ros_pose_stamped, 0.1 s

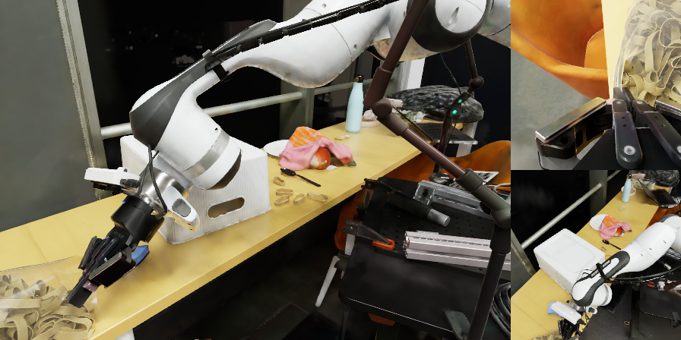R 646 576 69, 13 82 -55, 92 -30 -24, 5. Camera 231 794 430, 44 -82 -38, -88 -47 0
pose: {position: {x: 0.6461, y: 0.5756, z: 0.0690}, orientation: {x: -0.745, y: -0.471, z: -0.310, w: 0.357}}
gripper: {position: 0.0049}

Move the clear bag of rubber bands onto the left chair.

pose: {position: {x: 0.6430, y: 0.5782, z: 0.0630}, orientation: {x: -0.749, y: -0.470, z: -0.312, w: 0.349}}
gripper: {position: 0.0000}
